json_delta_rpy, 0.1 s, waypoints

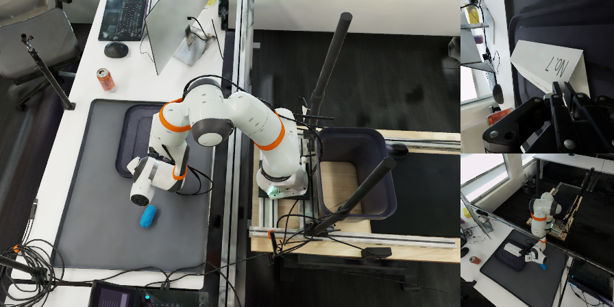R -94 -518 54, -86 -4 -51, 51 1 -86, 10. Camera 609 -148 1454, -45 -3 -89, -7 100 0

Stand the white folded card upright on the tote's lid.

{"arm": {"position": {"x": 0.0, "y": 1.3, "z": 1.4}, "rotation": {"roll": 0.1, "pitch": -0.3, "yaw": 0.4}, "grip": 0.32}}
